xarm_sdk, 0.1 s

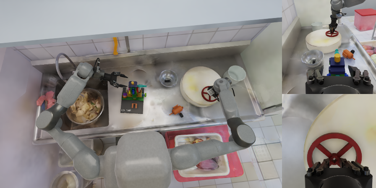R 442 -666 95, 12 -22 -97, 88 48 0, 28. L 514 32 344, -10 -86 -51, -99 13 -2, 68. Camera 75 -44 1285, 34 -2 -94, -10 -100 -2
right.set_servo_cartesian([442.3, -666.3, 95.2, 179.9, 14.7, 118.5])
right.set_gripper_position(265)
left.set_servo_cartesian([514.1, 31.7, 343.7, -177.9, -59.5, -99.5])
left.set_gripper_position(646)

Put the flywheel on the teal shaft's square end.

right.set_servo_cartesian([442.0, -666.4, 100.3, 179.9, 14.7, 118.4])
right.set_gripper_position(0)
left.set_servo_cartesian([514.0, 31.7, 343.5, -177.9, -59.5, -99.5])
left.set_gripper_position(651)
